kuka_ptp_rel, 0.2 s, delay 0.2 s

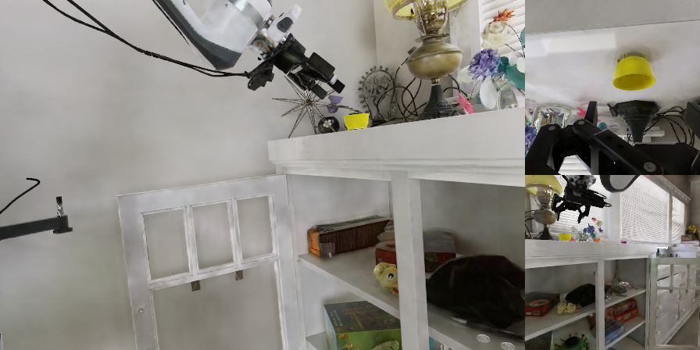R joints 10 8 13 -106 -55 141 77, 705 210 88, 72 -23 -66, 31 95 0, 88. Camera 114 -416 -23, 52 85 -7, 85 -52 -9

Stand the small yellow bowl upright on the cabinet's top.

PTP_REL {A1 0.36, A2 0.01, A3 -0.36, A4 -0.01, A5 0.05, A6 0.03, A7 -0.01}
